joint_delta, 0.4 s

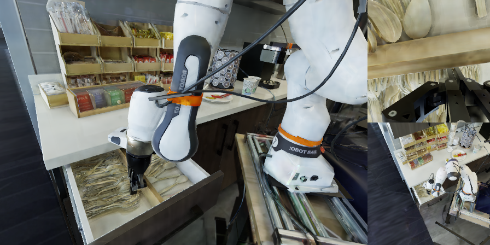R joints 13 33 2 -139 10 182 -32, 480 126 -109, 13 6 -99, -60 80 -4, 6. Camera 301 515 361, 9 -89 -46, -98 -15 9

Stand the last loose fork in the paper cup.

R540349466440494408519494
